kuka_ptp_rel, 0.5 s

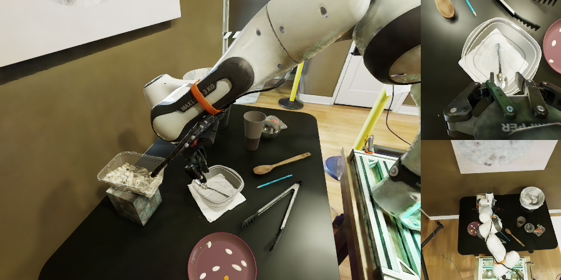R joints 39 49 -33 -91 26 110 -17, 583 126 119, -34 -6 -94, -23 97 3, 46. Camera 364 560 628, 33 -73 -60, -92 -39 -3

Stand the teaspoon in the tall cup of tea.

PTP_REL {A1 0.01, A2 0.00, A3 0.07, A4 0.07, A5 -0.19, A6 -0.10, A7 0.13}
GRIP(46.2)
